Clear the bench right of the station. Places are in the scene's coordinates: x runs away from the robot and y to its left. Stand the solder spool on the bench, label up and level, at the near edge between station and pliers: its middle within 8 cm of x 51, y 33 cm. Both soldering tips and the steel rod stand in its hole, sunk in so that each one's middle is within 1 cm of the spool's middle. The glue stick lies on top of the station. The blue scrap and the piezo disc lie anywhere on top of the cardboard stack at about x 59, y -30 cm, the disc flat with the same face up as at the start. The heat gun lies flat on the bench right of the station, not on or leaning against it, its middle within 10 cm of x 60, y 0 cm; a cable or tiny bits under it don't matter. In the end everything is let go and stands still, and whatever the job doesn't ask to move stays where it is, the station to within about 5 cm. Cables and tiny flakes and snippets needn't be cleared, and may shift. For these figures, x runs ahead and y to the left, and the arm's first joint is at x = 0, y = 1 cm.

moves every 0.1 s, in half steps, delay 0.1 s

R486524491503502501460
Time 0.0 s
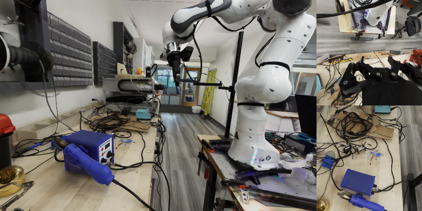C511 R529505424520594473491475404088e623421395

R471548481506502504460
R457572472507504506460
R449584464509506507470
R448588460509506507479
R459566467507506506489
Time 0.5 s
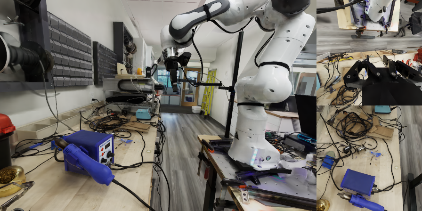C511 R524514422518596477491478403053e620421394

R459564467505506507500
R456564466505508507500
R451574463506510509500
R459560467505508507500
R459566467507508506500
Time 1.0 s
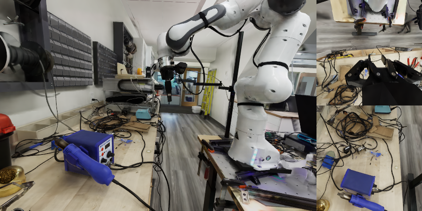C511 R517527417514597481490483402046e615420394

R455568466507508506500
R451576463507508508500
R460564469505508507500
R460568469505508507500
R457570467505508507500
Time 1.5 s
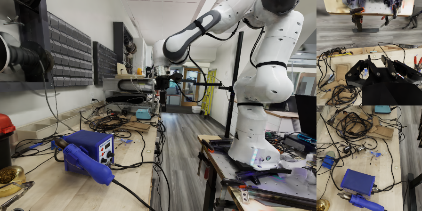C511 R510539413511598486489487401046e607420394

R452578465507510506500
R462564468506508504500
R460568469506508504500
R458572469507508506500
R453580467507510508500
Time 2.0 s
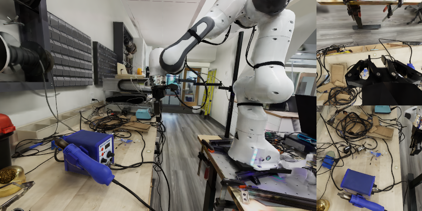C511 R504551408507599491487492401046e597421393

R463566472505508507500
R464572469504508505500
R464570473504508505500
R464568473507510506500
R465562475506508504500
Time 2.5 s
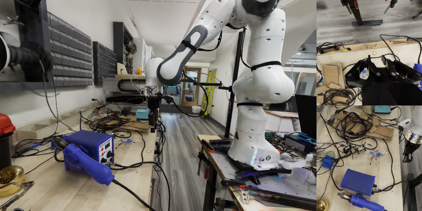C511 R498564404504600495484496401046e585423392

R470546479504506505500
R473538485503506503500
R475530491503506503500
R477526492503506503500
R477524492503506503500
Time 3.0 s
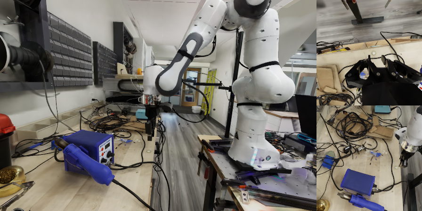C511 R495573402502600498482498402046e577426391

R479522491503504503500
R482522492
R482520492
R482520492503504503500
R483514494
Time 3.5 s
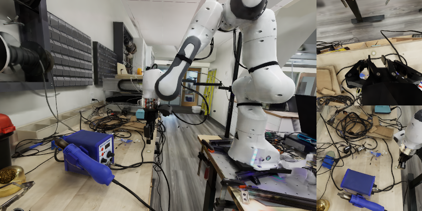C511 R494576401501600499481499402046e574428390

R484510493
R485506495
R488502496
R488500496
R488500496
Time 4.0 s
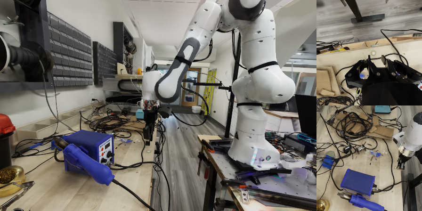C511 R493578400501600499480500402046e572429390

R490502497
R494502500
R496502501
hold
hold
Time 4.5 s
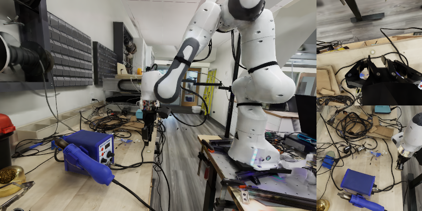C511 R492578400500600500479500402046e571429389

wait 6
R503504503
R505510502
R505512502
R507516502
R510520503
R509518501
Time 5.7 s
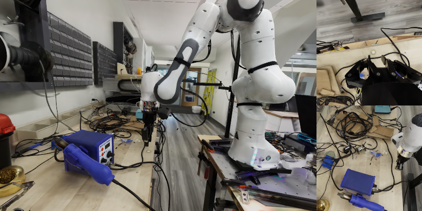C511 R492579400500600500479500402046e571429389

R510518503
R510520503
R509516501
R512518502
R512518502
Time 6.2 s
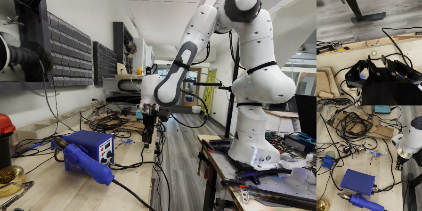C511 R492582401500600501479501402046e568431389

R511516500
R513518501
R513518501
R513516501
R513516499
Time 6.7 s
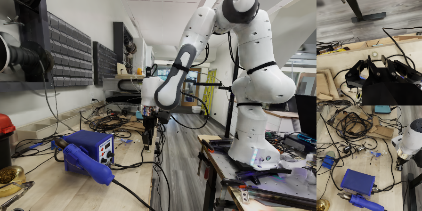C511 R493585401501600502479502402046e567432389

R510518498
R510520498
R510522498
R509522496
R507520495
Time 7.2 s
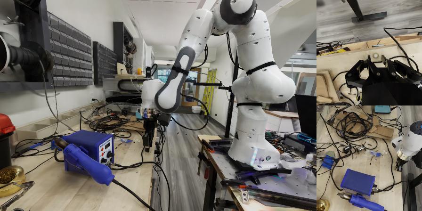C511 R493587402501600502479502402046e565433389

R507516495494500500500
R504514494494500500500
R505512496494498500500
R502512495
R502514495
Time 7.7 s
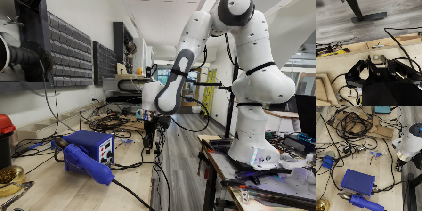C511 R494590402501600502479502402046e563434389

R502514495
R500514496
R500516496
R500520496
R500500500500500500500
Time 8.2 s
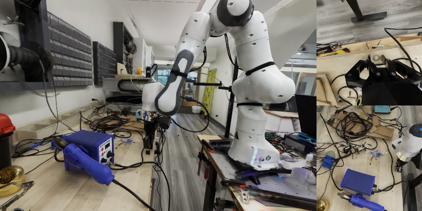C511 R494590402501600502479502402046e563434389

hold
hold
hold
hold
hold
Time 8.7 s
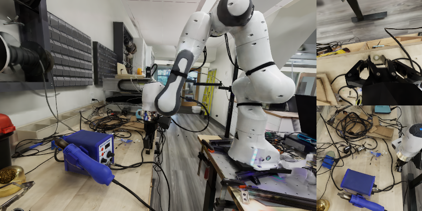C511 R494590402501600502480502402046e563434389

R501502497496500501500
R501504497494500500500
R499504498494500500460
R499504498494500500460
R500504500496498501460
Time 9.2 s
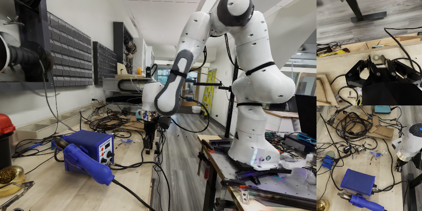C511 R493590402500600501479501402039e563434389

R503506503496498500466
R506506504497498499475
R506506504497500499475
R505506502497500499475
R505506502
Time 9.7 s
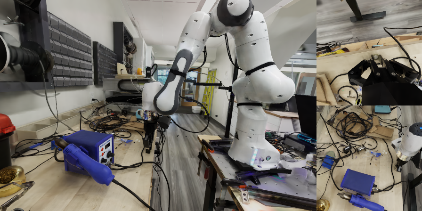C511 R493590402500600500479500402026e563434389

R506506500
R506506500
R506506500
R504482511
R502460521
R495436553
R491414581
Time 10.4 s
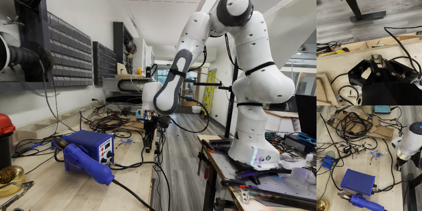C511 R493589403500600500479500402026e563434390

R489410597
R489418599
R493432591
R493446586
R492456585500496496490
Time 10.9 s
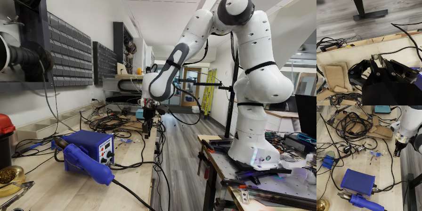C511 R489578421499600499477499403026e568431395

R491460585500496496490
R489466588500496496490
R487470593500496496490
R485478594500496496490
R483486595500496496490
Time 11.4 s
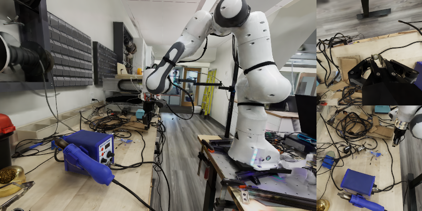C511 R487572437498600500478499402026e569431399

R482492595500496494490
R481496593498498494490
R479504590
R478508582
R479512568
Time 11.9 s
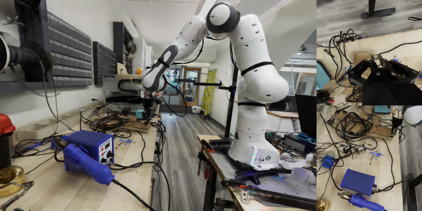C511 R485571455499600501479500402026e565434404

R481512555
R484508536
R488510524
R489512517
R492512512
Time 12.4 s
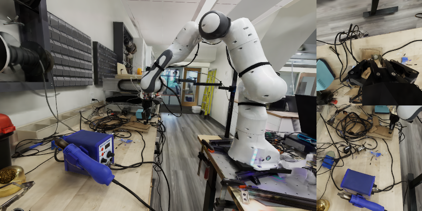C511 R483574464499600501479501402026e561439409

R494512511
R494512511
R494510511
R492510512
R491506510
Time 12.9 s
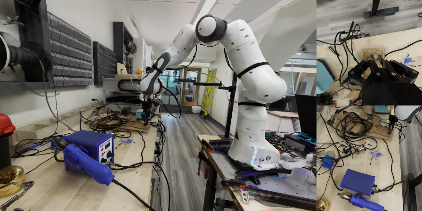C511 R482577467500600500479501402026e558441410

R491502506
R492498501
R493496498
R493494498
R493494498
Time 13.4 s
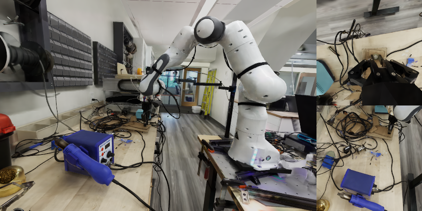C511 R482579468500600500479501402026e557442411

R495494498
R499496496
hold
hold
hold
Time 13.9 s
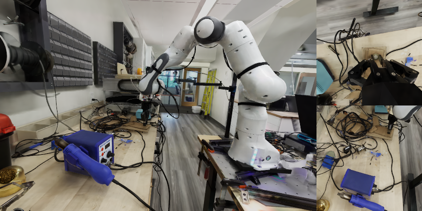C511 R481578468500600499479499402026e557442411

hold
hold
R500500500500500500514
R500500500500500500510
R500500500500500500510
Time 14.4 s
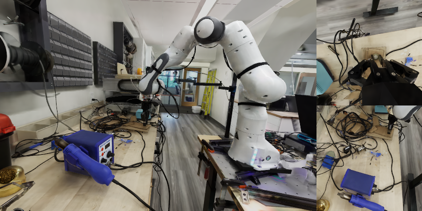C511 R481578467500600499479499402029e557442411

hold
R488478492501494504500
R478456483502490506500
R459444467503478514500
R445438453504470520500
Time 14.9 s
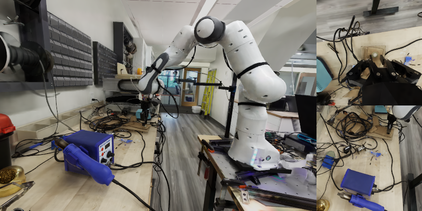C511 R479576467499600499482499402036e558442411

R458448458503474518500
R452458454502472523523
R449466453503468525523
R465476464504474520521
R460480458502472523511
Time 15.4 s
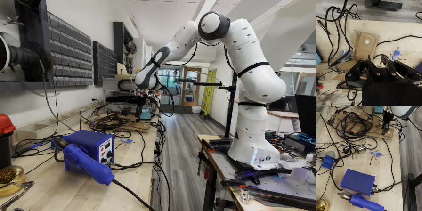C511 R468569458488599497501497400052e560439409

R454478454501468525500
R464482463502474521500
R458482458502472523500
R450484455501468525500
R458486465502474521500
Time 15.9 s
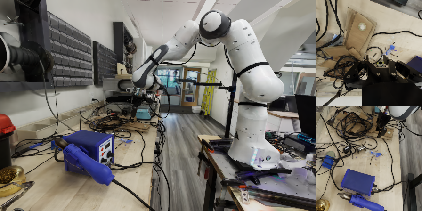C511 R458567450477597492520496402059e560439410

R451492463500472522500
R442496462498470522500
R449500473499476520500
R445508474499476520500
R446514476501476519500
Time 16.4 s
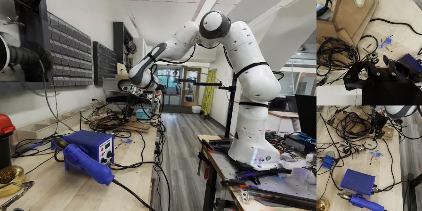C511 R450564441468593482539496408059e560440412

R446516476498478518500
R453514484500482515500
R460518490501486513500
R467518493500488511500
R472520494499490509500
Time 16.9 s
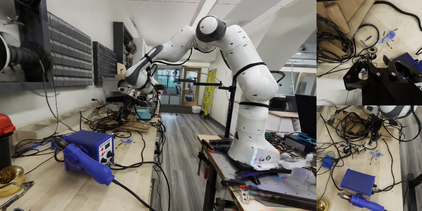C511 R443566435463590475551497414059e557444416

R474518495501492508500
R478518494501492508500
R478516494500492506500
R480516493500492506500
R483514496500494506500
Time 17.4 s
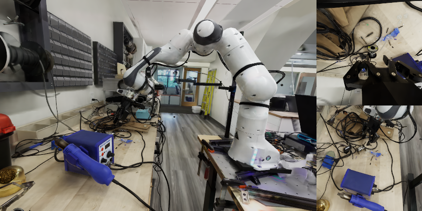C511 R439568433461588471556498417059e556447418

R488512498
R492510501
R495508504
R497506503
R498506501
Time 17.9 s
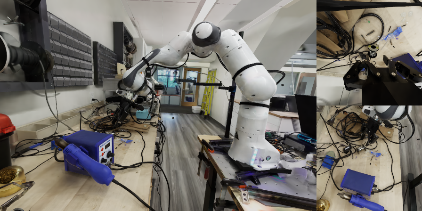C511 R437569433460586469558498419059e555448420

R498506501
R498506501
R499506503
R499504503
hold
hold
